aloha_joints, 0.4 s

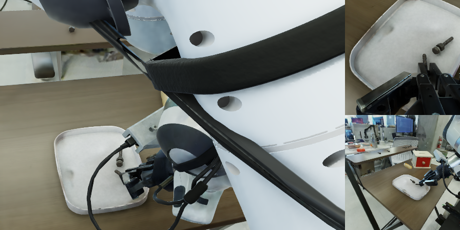R joints 47 40 -40 -138 133 128 32, 521 86 24, 54 46 -71, 65 -76 0, 13. Camera -97 213 690, 74 -22 -63, -17 -98 15
[0.813, 0.694, -0.704, -2.410, 2.319, 2.238, 0.564, 0.15]

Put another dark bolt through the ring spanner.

[0.878, 0.497, -0.817, -2.414, 1.869, 2.456, 0.819, 0.00]
